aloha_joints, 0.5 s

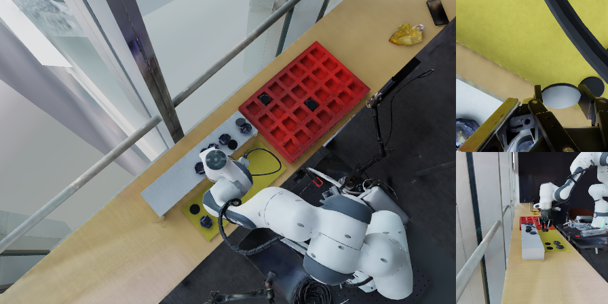R joints 50 31 -30 -116 24 142 -28, 560 199 95, -1 -2 -100, -53 85 -1, 44. Camera 341 362 1466, 20 -19 -96, -67 -74 1
[0.868, 0.536, -0.531, -2.029, 0.411, 2.472, -0.485, 0.50]

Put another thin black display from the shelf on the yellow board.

[0.853, 0.621, -0.483, -2.060, 0.526, 2.594, -0.447, 0.04]
